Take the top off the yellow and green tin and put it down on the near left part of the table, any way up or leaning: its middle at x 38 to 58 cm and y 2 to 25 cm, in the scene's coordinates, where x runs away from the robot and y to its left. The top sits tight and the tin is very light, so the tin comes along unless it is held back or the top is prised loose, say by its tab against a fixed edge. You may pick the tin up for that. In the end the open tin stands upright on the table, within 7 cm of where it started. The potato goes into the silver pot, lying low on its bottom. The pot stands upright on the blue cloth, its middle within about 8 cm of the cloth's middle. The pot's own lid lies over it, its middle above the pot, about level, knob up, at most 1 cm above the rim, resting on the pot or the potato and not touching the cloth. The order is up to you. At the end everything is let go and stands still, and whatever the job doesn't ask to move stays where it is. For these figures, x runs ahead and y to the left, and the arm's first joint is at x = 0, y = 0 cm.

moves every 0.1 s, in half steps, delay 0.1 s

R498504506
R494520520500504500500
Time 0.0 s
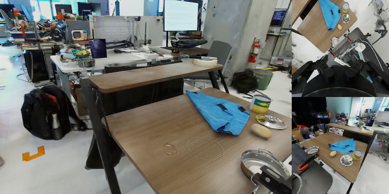C525 R582483315501600501598499482085

R486542539500508500500
R477574562500512500500
R467608581499518502500
R457640596499522502500
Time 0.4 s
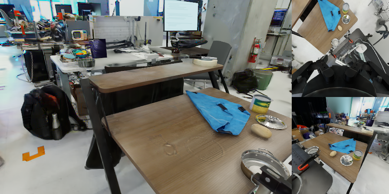C525 R581486320501600502598499479085

R448672602499526502500
R440700599499528502500
R435724589497532501500
R432742572497534501500
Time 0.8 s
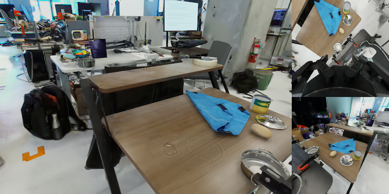C525 R575505333501600502595500469085

R449690547497526501500
R449696529497526501500
R452700511497528501500
R453712495499530502500
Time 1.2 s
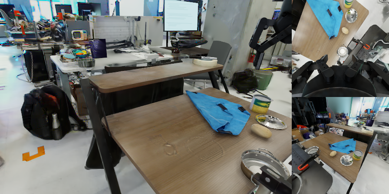C525 R568530341501600501591500458085

R454718479499530502500
R459708465499530502500
R465690455497528501500
R473664450497524501500
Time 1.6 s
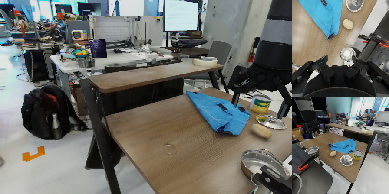C525 R562555340500600501585500447085

R479632452497520501500
R486596459497514501500
R491562470497508501500
R497536479
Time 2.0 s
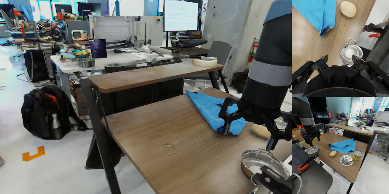C525 R559571336500600501580500440085

R498520484
R501512488
R501508491
R501506491
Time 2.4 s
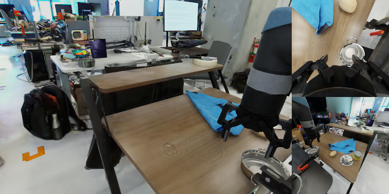C525 R559574334500600500579500439085

R500504493
R501502496
hold
hold
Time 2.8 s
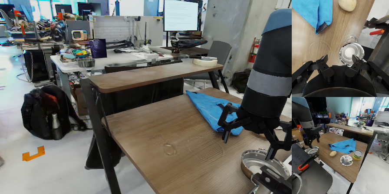C525 R559575333500600500579500439085

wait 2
R500510500
R500528500
R500538500
R500534500
R500524500
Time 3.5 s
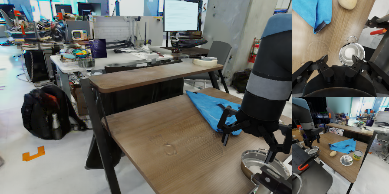C525 R559577333500600499579500439085

R500514500
R500506500
hold
hold
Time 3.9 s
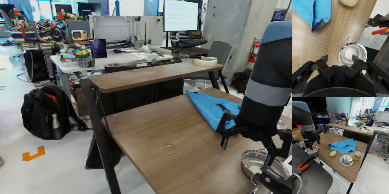C525 R559580333500600500579500439085

hold
hold
R500498500500500500460
R500498500500500500460
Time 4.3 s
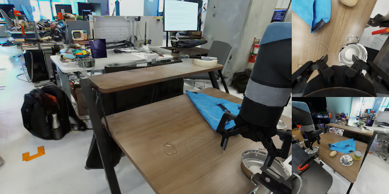C525 R559580333500600500579500439085

R500498500500500500460
R499496502
R499498502500500500460
R499498502500500500460
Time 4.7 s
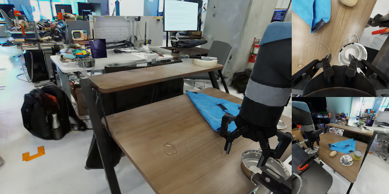C525 R559580333500600499579500439055

R499498502500500500460
R501498503500500500460
R501498503503500499461
R501500503503500499473
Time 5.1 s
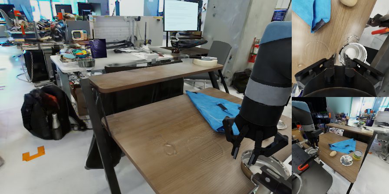C525 R559580333500600499579500439020

R501500503502500501487
R500500500500500500492
R501502498500500500492
R501502498498500499493
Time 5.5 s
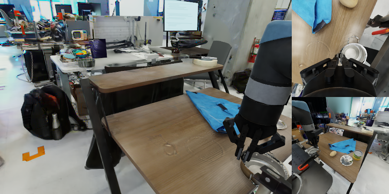C525 R559579333500600500579500439008

hold
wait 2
R501484498
R501450498
R501432498
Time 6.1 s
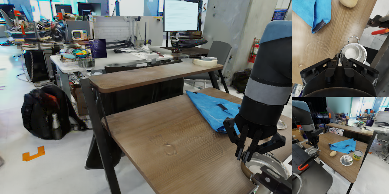C525 R559579333500600500579500439008

R500438500
R499454502
R499472502
R498484503
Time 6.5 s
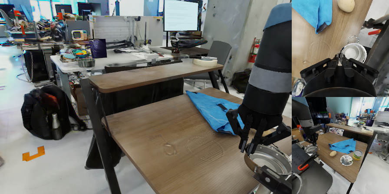C525 R559572333500600499579499439008

R498492503
hold
hold
hold
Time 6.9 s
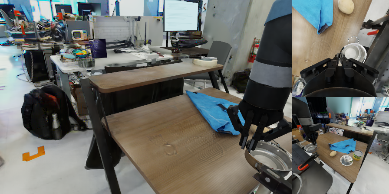C525 R559570333500600500579499439008

R500504500
R501504498
R501504498
R501504498
R501504498
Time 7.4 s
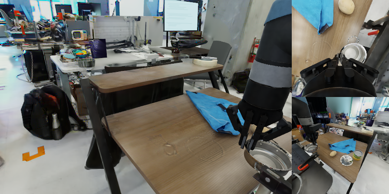C525 R559570333500600500579500439008

hold
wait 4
R499500512
R495500543
R489500591500496500493
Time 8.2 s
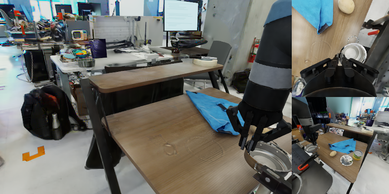C525 R559571333500600500579499439008

R484502646502492501493
R482502698502490501493
R483504737502486501493
R488506760500486500493
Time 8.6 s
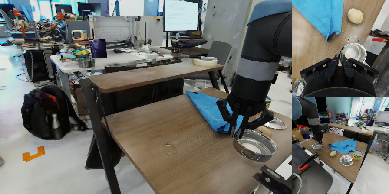C525 R557571348500600500581500441008

R494504706500488500493
R501504706500488500493
R507504698500488500493
R510506695500488500493
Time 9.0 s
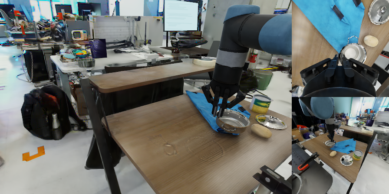C525 R556572376500600500584500445007

R513506678500490500493
R512504639500492500493
R509502593
R508500556
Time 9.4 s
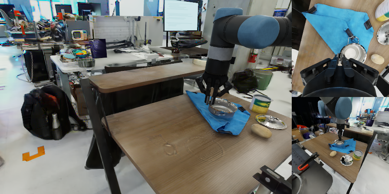C525 R557573396500600500586500449007

R504500529
R503500517
R502500508
R501498506
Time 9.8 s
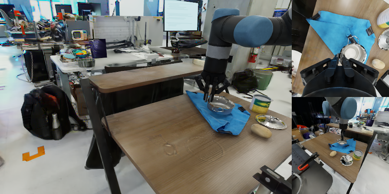C525 R558573401500600500587500450007

R501498503
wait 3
R500510500
R500528500
R500538500
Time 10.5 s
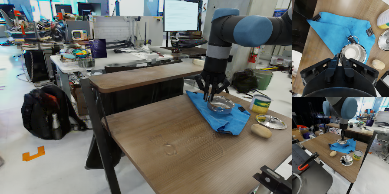C525 R558573402500600500587500450007

R500534500
R500526500
R500516500
R500508500
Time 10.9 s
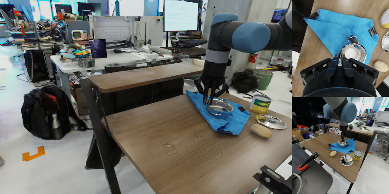C525 R558577402500600500587500450007

R500504500
hold
hold
hold
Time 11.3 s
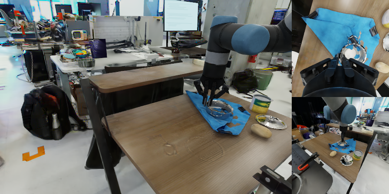C525 R558578402500600500587500450007

hold
R500498500500500500540
R500496500500500500540
R500496500500500500540
R500496500500500500540
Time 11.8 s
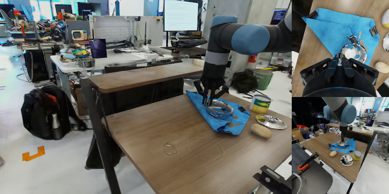C525 R558578402500600500587500450011

R500496500500500500540
R500496500500500500540
R500498500502500501540
R500498500502500501537
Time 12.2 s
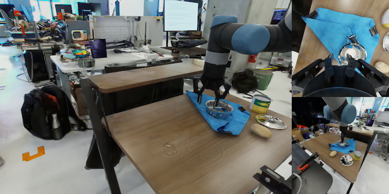C525 R558578402500600499587499450050

R500498500502500501533
R500500500500500500521
R498500499500500500508
hold
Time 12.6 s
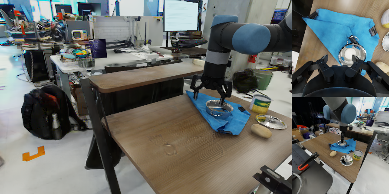C525 R558578402500600500587500450084

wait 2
R500484500
R500450500
R500432500
R499438502
R499454502
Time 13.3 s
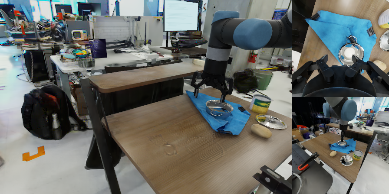C525 R558574402500600500587500450085

R499472502
R499486502
R499492502
R499496502
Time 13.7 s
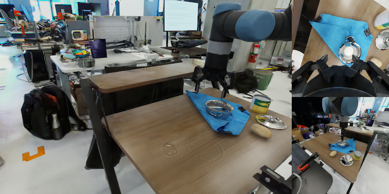C525 R558569401500600500587500450085

R499496502
hold
hold
hold
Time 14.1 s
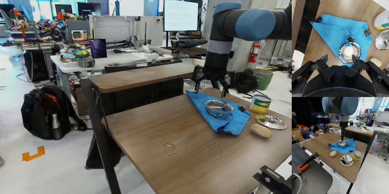C525 R558569402500600500587500450085

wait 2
R502502501
R508502503500508500500
R518502505500518500500
R530502509500530500500
R544502510500544500500
R557502512500556500500
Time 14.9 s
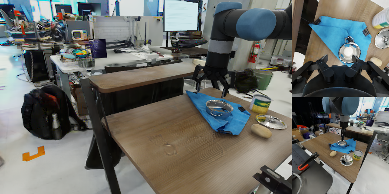C525 R560569402500600500583500445085

R570502514500568500500
R580502513500578500500
R589502514500586500500
R596502514500594500500
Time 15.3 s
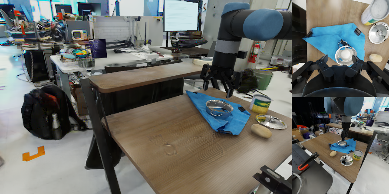C525 R567569404500600500566500425085

R604502514500600500500
R609502513500604500500
R611502510500608500500
R614502507500610500500
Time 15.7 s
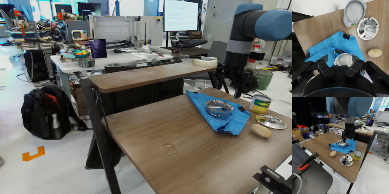C525 R579569406500600500530500405085

R615502505500610500500
R613502504500610500500
R610502502500608500500
R607502500499604502500
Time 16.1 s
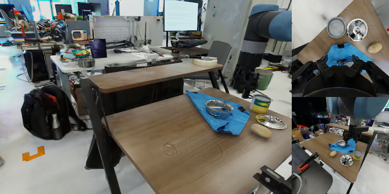C525 R592569407500600500485500401085

R600502498499598502500
R594502496499592502500
R585502495500584500500
R575502493500574500500
